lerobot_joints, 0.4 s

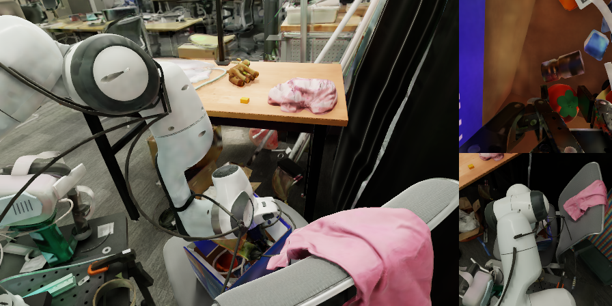R joints 32 65 -16 -107 -33 181 24, 563 158 -315, 25 -15 -96, -52 82 -26, 36. Camera 370 -303 424, 19 80 -57, 96 -28 -7
{"j1.pos": 31.7, "j2.pos": 65.4, "j3.pos": -16.3, "j4.pos": -107.0, "j5.pos": -32.9, "j6.pos": 181.3, "j7.pos": 24.3, "grip.pos": 41}

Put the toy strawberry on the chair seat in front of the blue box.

{"j1.pos": 35.8, "j2.pos": 62.3, "j3.pos": -21.6, "j4.pos": -113.2, "j5.pos": -43.3, "j6.pos": 184.2, "j7.pos": 17.4, "grip.pos": 0}
